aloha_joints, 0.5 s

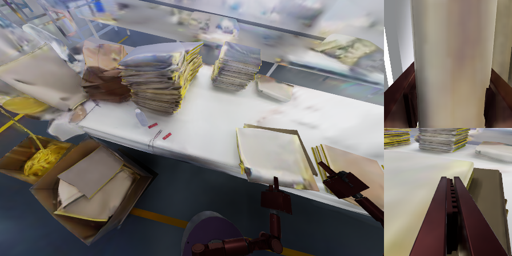R joints 132 -43 -75 -108 76 42 -24, 673 -453 228, 91 35 -23, 36 -93 0, 0. L joints 36 114 -13 -67 79 65 4, 564 -186 149, 97 -24 -1, -1 0 -100, 29. Base. Camera 456 361 817, 50 -3 -87, 11 -99 9
[0.628, 1.996, -0.228, -1.174, 1.382, 1.130, 0.078, 0.31, 2.310, -0.746, -1.311, -1.880, 1.332, 0.729, -0.423, 0.00, 0.000, 0.000, 0.000]

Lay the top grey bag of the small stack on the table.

[0.593, 1.904, -0.206, -1.319, 1.294, 1.156, 0.138, 0.00, 2.310, -0.746, -1.311, -1.880, 1.332, 0.729, -0.423, 0.00, 0.000, 0.000, 0.000]
